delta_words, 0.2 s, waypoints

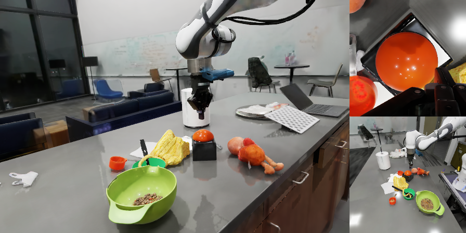R 89 225 814, 1 100 1, -72 1 -70, 0. Camera 409, -2 26 97, 100 6 0

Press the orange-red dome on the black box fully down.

R left 5 down 5 away 24 tipleft 1
